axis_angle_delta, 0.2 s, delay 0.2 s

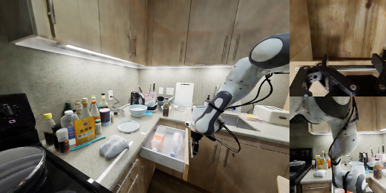R 490 -234 -93, 1 -2 -100, -45 89 -2, 87. Camera 268 438 434, 76 -62 -21, -63 -77 3

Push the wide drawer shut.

position: 7.7 3.9 -0.8; rotation: 0.58 -0.81 0.00 8.2; gripper: 8.7
